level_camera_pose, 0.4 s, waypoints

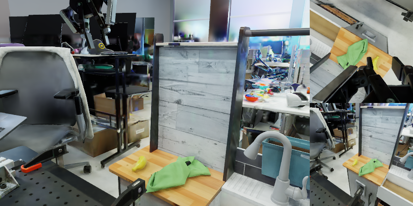R -139 -5 557, 22 98 -2, -96 22 17, 34. Camera 460, 0 26 97, 100 0 0
R465499389522598498404522517034

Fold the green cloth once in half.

R480539398516599504405517474034
